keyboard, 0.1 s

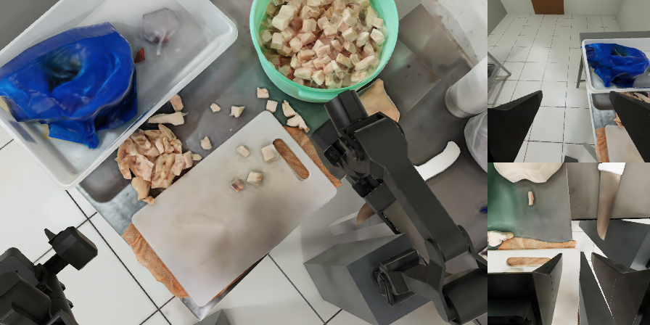R 202 1071 166, 1 100 -4, 64 -3 -77, 36. L -337 886 8, -50 65 57, 75 0 66, 86. Camera 1226, 0 99 17, 100 0 0

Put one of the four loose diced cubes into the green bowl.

R> a15 f2 w2 q8
